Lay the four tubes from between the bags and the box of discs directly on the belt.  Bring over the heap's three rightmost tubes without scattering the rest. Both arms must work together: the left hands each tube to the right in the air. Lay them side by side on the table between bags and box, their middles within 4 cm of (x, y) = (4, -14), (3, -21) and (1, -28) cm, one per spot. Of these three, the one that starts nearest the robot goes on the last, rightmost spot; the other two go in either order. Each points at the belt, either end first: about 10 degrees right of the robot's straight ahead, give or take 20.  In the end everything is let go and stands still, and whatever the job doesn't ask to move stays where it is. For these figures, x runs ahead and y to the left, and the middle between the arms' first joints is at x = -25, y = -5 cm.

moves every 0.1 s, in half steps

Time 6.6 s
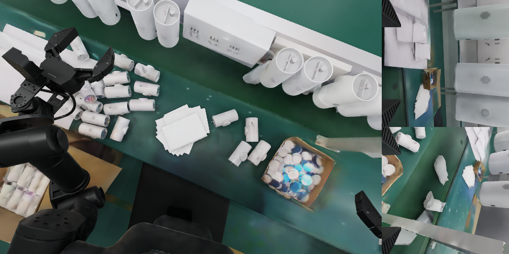C586 R616625228488558580599499516108e579639136 L439626326546525585588502452108e416656204

R491506505501496497476
R482512510501492496476
R482510510501494496479
R482510510501494496471e490490476
R479514512500492494479e490486470
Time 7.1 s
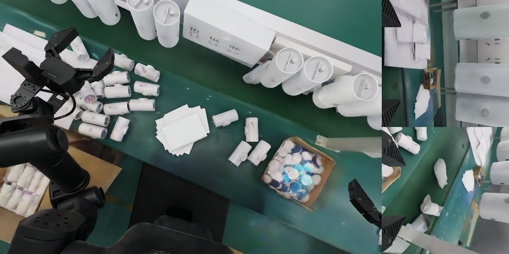C586 R612627231486558580598495521075e577639135 L439626326546525585588502452108e416656204

R479518507498492494485
R477516512498490494494
R475516513500490494500
R475516513500490494500e484492478
R482514508499494498500e492488477
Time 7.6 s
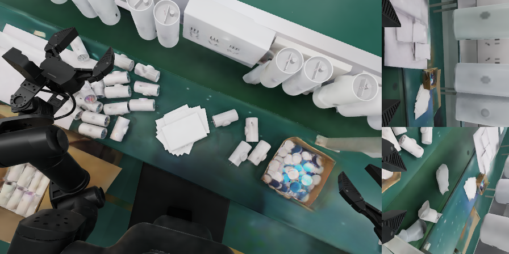C586 R607630233483559579595490528065e573638131 L439626326546525585588502452108e416656204

R483514506499492496500
R479514512500490494500
R475518513500490494500
R475516513500490494500
R475516513500492494500
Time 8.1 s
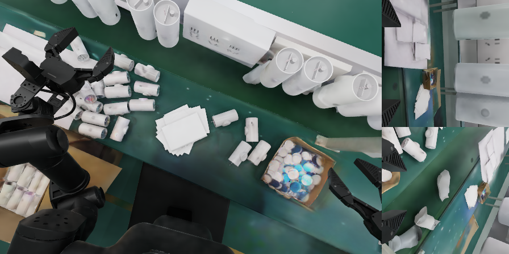C586 R602633237480560578592484536065e571637128 L439626326546525585588502452108e416656204

R475516513500492494500e493486479
R475516513501490496500e497484478
R476518510500488494500
R477518512500490494500
R477518512501490496500
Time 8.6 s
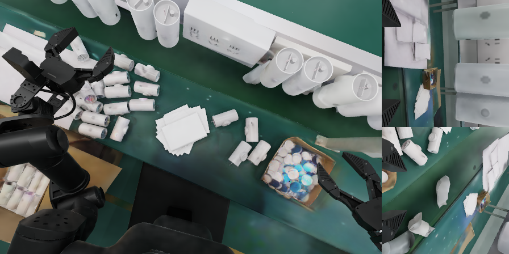C586 R596637240477560577587478543065e570634125 L439626326546525585588502452108e416656204

R475518513501490496500
R477518512500490494500e506480481
R474518511500490494500e510476480
R477518508498490494500
R478518510499490496500
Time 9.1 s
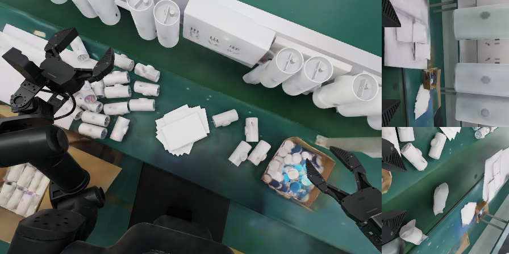C586 R591640243474561575582473550065e572631122 L439626326546525585588502452108e416656204

R479516512501490496500
R477518512500490494500
R474518511500490494500e515480488
R474516511500490494500e518480490
R475518508500490494500
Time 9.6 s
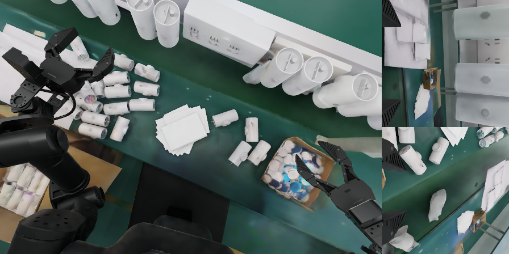C586 R585644247472561574575467557065e575628120 L439626326546525585588502452108e416656204

R478516510501490496500
R478516510499490496500
R477516512500490494500
R474516511500490494500
R474518509500490494500
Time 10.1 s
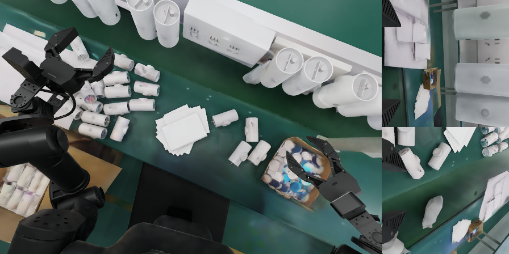C586 R580647250469563572568462563065e578627121 L439626326546525585588502452108e416656204

R476518510500490494500
R474518511498488494500
R476514510499490496500
R477512512501490496500
R477514512500490494500
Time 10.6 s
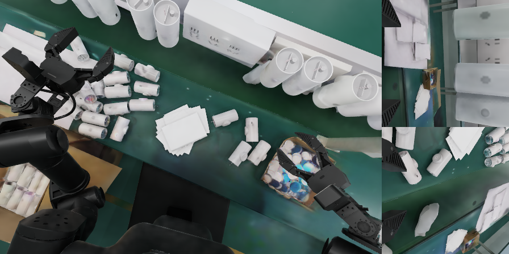C586 R574651252466565568561459568065e583626123 L439626326546525585588502452108e416656204

R476514510500490494500
R474514511500490494500
R474514511500490494500
R474514511500490494500
R476512510500490494500
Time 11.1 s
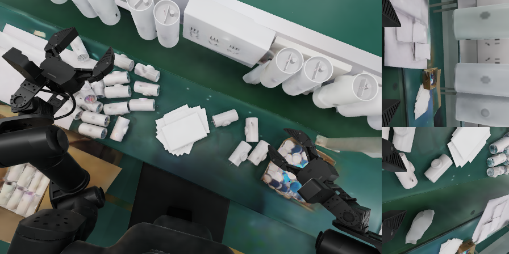C586 R568654255465567565552456573065e588624126 L439626326546525585588502452108e416656204

R476512510500490494500
R474512511499490492500
R474514511499490492500
R472512512500490494500
R472512510498490494500
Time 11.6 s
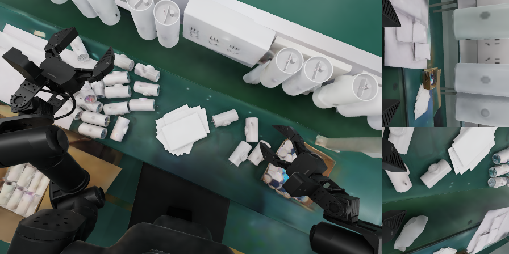C586 R562657257464569562543453577065e595623131 L439626326546525585588502452108e416656204

R474512509497490492500
R476510510499492492500
R474510509499490492500
R471510508499490492500
R474510509499490492500e522502533
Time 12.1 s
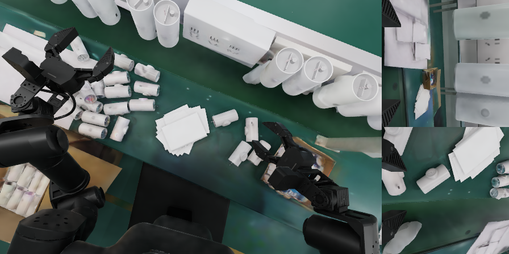C586 R556660260465573558533452581065e602622138 L439626326546525585588502452108e416656204

R471510508497490492500
R471510508497490492500
R471510508499490490500
R477506508500492494500
R477506506500492494500
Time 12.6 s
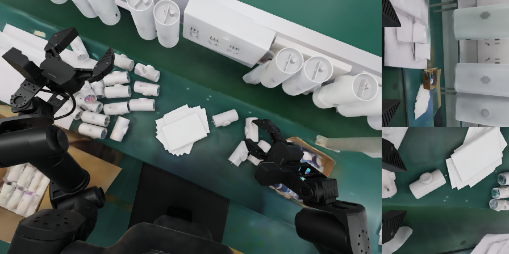C586 R550663261466576554524451584065e607622147 L439626326546525585588502452108e416656204

R475510507499492490500
R471510508498490488500
R468508507498488488500
R470508506499490490500e500518549
R473506507497492492500e494522538
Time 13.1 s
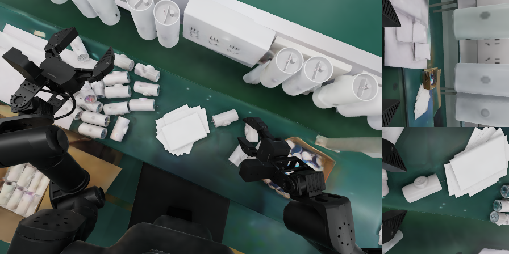C586 R544666263470581550512451586065e610623159 L439626326546525585588502452108e416656204

R473508507497492491500
R474508509498490488500
R468510507498490488500
R470510506498490488500
R470508504498490488500
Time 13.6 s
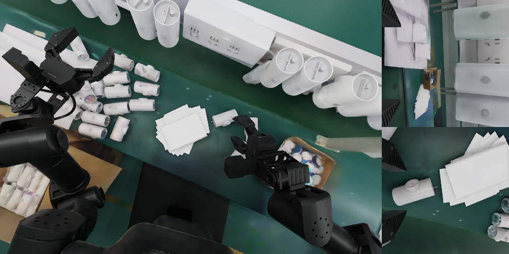C586 R538668264475585546500453588065e608628170 L439626326546525585588502452108e416656204

R483504506500496494500
R482504504500496494500
R484506503499494490500
R477506501498492488500e476524529
R480506505499492490500e477522525
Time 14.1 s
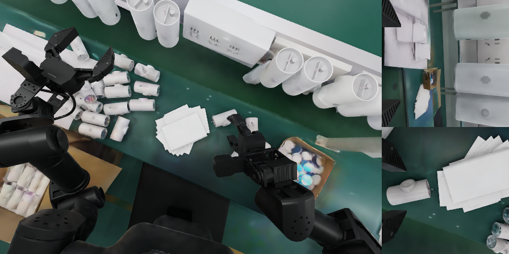C586 R534670264481588544491454588065e604632177 L439626326546525585588502452108e416656204

R480506503499494492500
R486504503499496492500
R485504501500494494500
R488504502500494494500
R490504501499496492500
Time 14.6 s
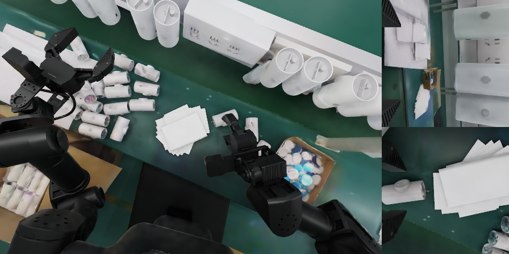C586 R531671265485589543484455588065e601634182 L439626326546525585588502452108e416656204

R488504502499496492500
R487504500500496494500e498496526
R490502501500496494500e502492525
R494502502500496494500
R494502502
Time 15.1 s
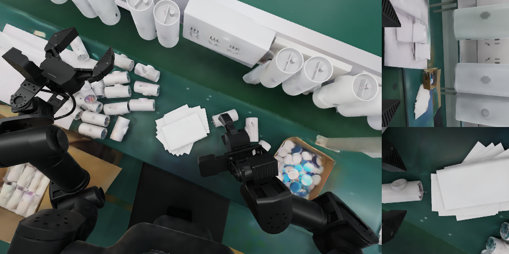C586 R529671265489590542479456588065e599634187 L439626326546525585588502452108e416656204

R494502500501498496500
R494502500501496496500
R494502500499496496500e503490522
R496502501499498496500e504488524
R497502503501498496500
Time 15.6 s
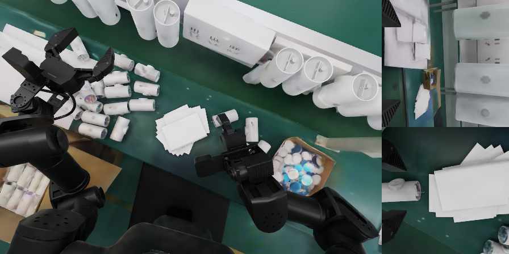C586 R528672265491590542476457587065e599634191 L439626326546525585588502452108e416656204

R496502501501498496500
R496502499501498496500
R494502500501498496500
R494502500499496496500e501490523
R494502500499496496500e505486526
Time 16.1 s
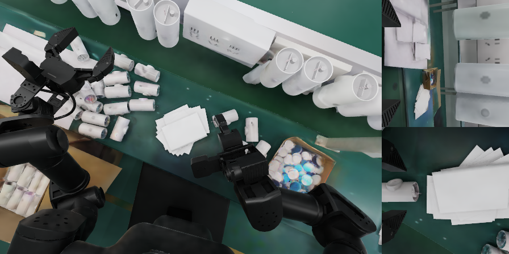C586 R526672264493591541473458587065e598633193 L439626326546525585588502452108e416656204

R499500504
hold
hold
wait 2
R499512504
R499522509
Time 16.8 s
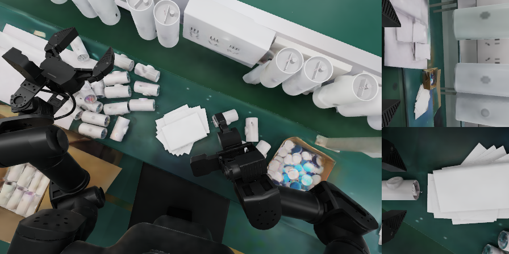C586 R526673266494591542472458586065e598632195 L439626326546525585588502452108e416656204

R499528509
R498524507
R498524507
R497528510e503494508
R499530509499498498500e503494508
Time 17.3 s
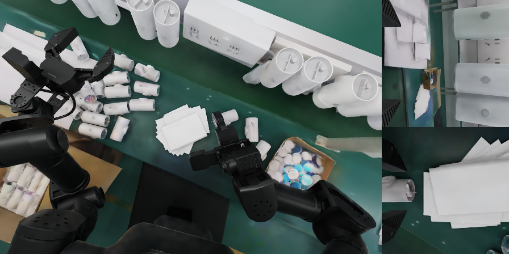C586 R525680268493591542472458586065e598633195 L439626326546525585588502452108e416656204

R501526510
R501522508
R498522507
R496526508
R496528506
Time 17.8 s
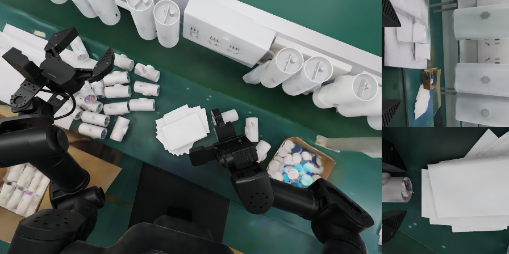C586 R525685271494591542471458586065e597633196 L439626326546525585588502452108e416656204

R498522505
R497518503
R498510501500500500460
R497506499500500500460
R499502498498500501460
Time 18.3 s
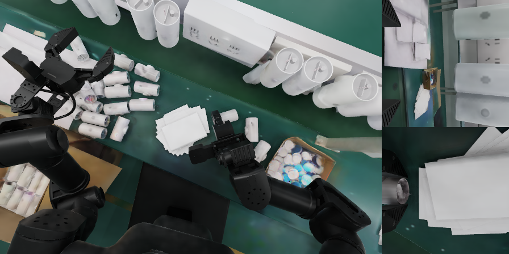C586 R525688272494591542471458586044e596634196 L439626326546525585588502452108e416656204

R499502496498500501460
R499502496500500500460
R499502498500500500460
R499490498
R500476500
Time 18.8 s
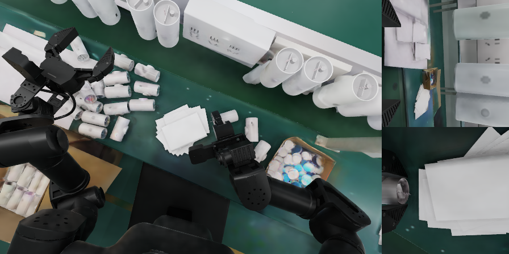C586 R525687271494591541471459587044e596634196 L439626326546525585588502452108e416656204

R503446522
R509418545
R510422554
R507442546
R504470524
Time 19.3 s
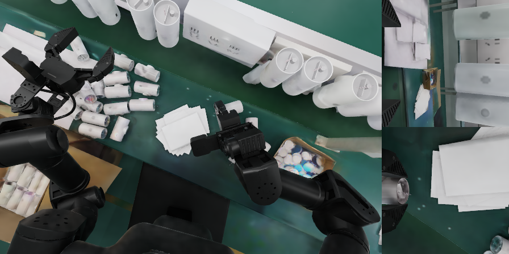C586 R527674279494591541471459587044e597630203 L439626326546525585588502452108e416656204

R502486512e506488513
R501496504e504490507
R502494506
R501496504
R501496504
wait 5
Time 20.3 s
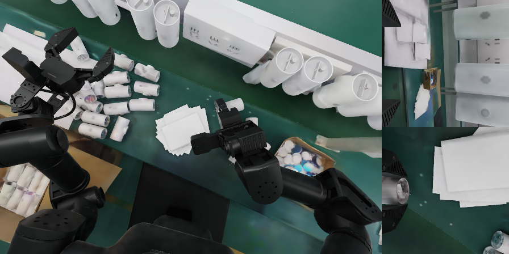C586 R527673280494591542471459586044e597629205 L439626326546525585588502452108e416656204

R498502511
R493504522503498501490
R493504522
R493504522
R492504526
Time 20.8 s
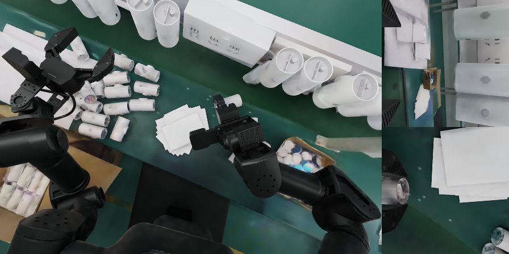C586 R525674284493590542470457586044e596629206 L439626326546525585588502452108e416656204

R491502530503500501490e494492521
R491504530e494490521
R491504529502498499490
R491506529
R491506529503498501490
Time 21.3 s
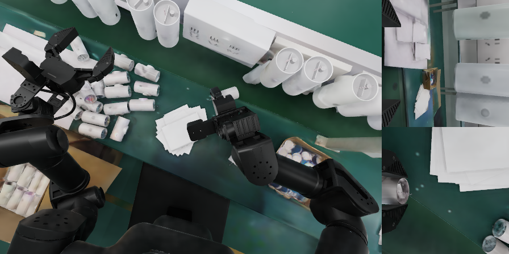C586 R523675291492589544469456584044e594628210 L439626326546525585588502452108e416656204

R494502519
R496502518
R491504524
R491504530
R491504530503500501490
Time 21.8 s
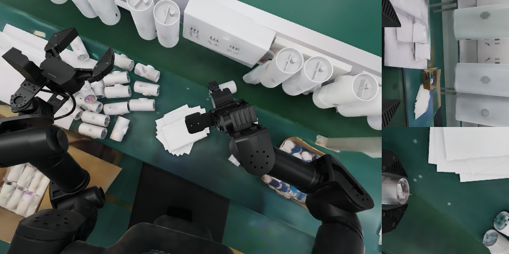C586 R521676297491589545469455584044e591628213 L439626326546525585588502452108e416656204

R491504530
R491504529
R489504529503498501490
R490504531
R496504518
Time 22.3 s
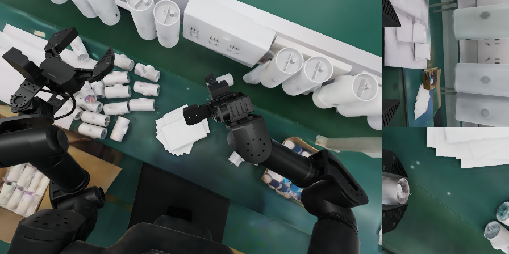C586 R519677304490588547469453582044e588628216 L439626326546525585588502452108e416656204

R494502521
R491504524
R491504529
R491504529
R491506530
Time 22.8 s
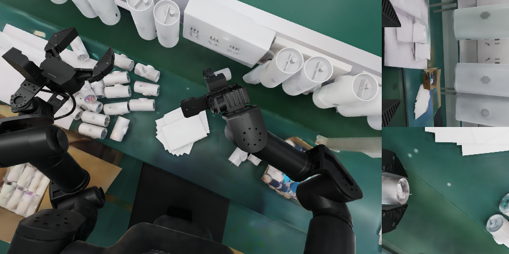C586 R517678310490588547468453582044e584627219 L439626326546525585588502452108e416656204

R490506531
R491504529
R491504529
R492508526
R491514524
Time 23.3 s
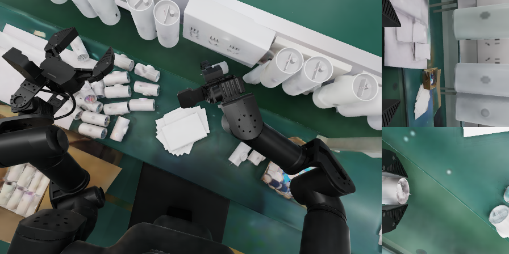C586 R515680317490588547469453582044e580627223 L439626326546525585588502452108e416656204

R493514522
R494514519
R494512519
R495512516
R494510515
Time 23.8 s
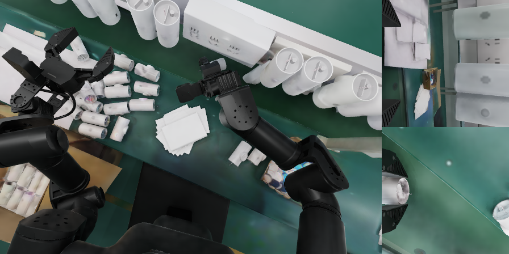C586 R514683322490588547469453582044e576626225 L439626326546525585588502452108e416656204

R496510512
R494510508
R496512506
R498512505
R497512503
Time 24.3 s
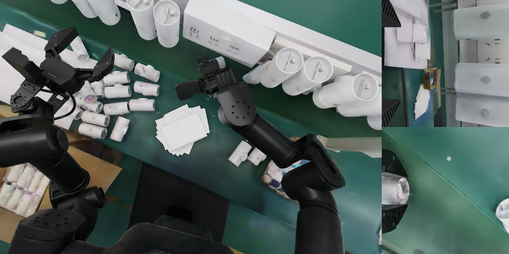C586 R513686324490588547469452582044e575626226 L439626326546525585588502452108e416656204

R497510503
R496510501
R497510503
R496510501
R496508501
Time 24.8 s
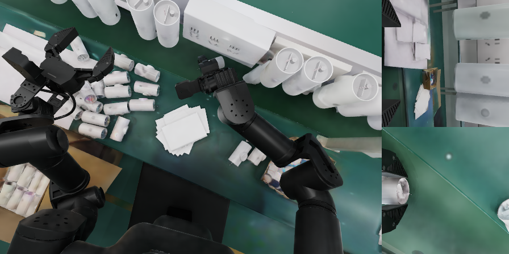C586 R513687325490588547469452582044e574627226 L439626326546525585588502452108e416656204

R498508501
R498508501
R496508501
R496508499
R497506499
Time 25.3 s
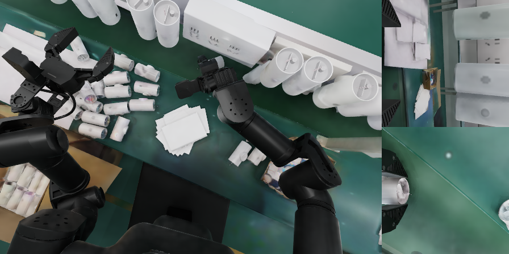C586 R513688325490588547469452582044e573627227 L439626326546525585588502452108e416656204

R498508501e504492505
R496508501e504492505
R501506504
R503506503
R500506500
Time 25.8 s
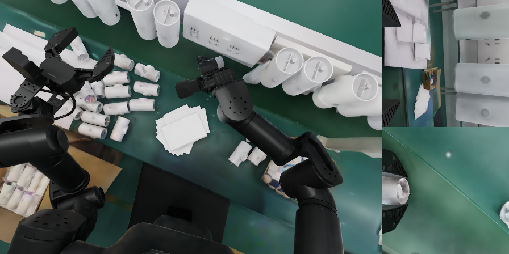C586 R513690326490588547469453582044e573626227 L439626326546525585588502452108e416656204

R497504499
R497504499500500500521
R497504499500500500521
R497504499500500500519
R499504498500500500509
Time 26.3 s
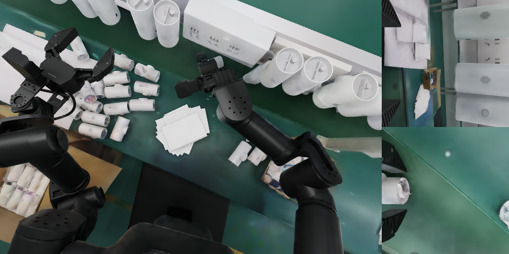C586 R512690326490588547469452582062e573626227 L439626326546525585588502452108e416656204

hold
hold
hold
hold
R501490496503500501500
R503478490
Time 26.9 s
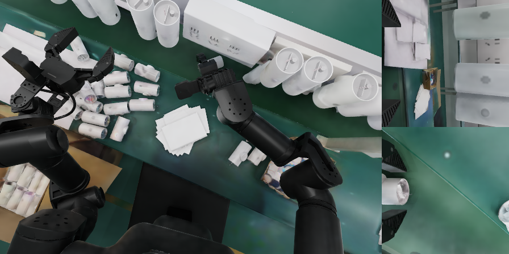C586 R512689325490587548469452582063e574626226 L439626326546525585588502452108e416656204

R507454477507500502500
R510432467511502502500
R517430452513496500500
R524436445511492496500
R527464455506492494500
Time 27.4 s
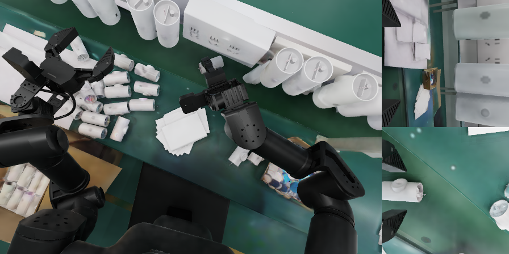C586 R517674316490583555466445576063e585625221 L439626326546525585588502452108e416656204

R519486468502492495500
R519498475502492493500
R519498475502492493500
R516498473500492494500
R519498475499494492500
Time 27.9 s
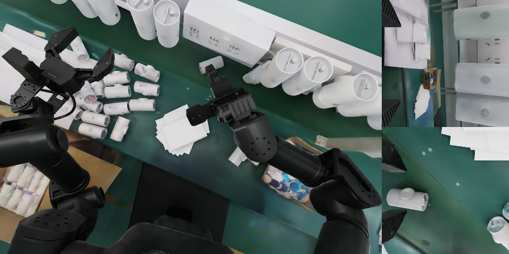C586 R521673309491583555458446573063e592623216 L439626326546525585588502452108e416656204

R519496476501494491500
R510496486501494496500
R512496485501494496500
R517496482502494493500
R520496478502492493500
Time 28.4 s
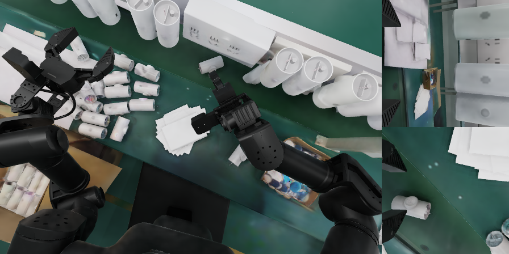C586 R525673304492583556451448570063e597622213 L439626326546525585588502452108e416656204

R518498477502492493500
R520496478502492493500
R519498475501492491500
R519498476501494491500e518496479
R514498480500494494500
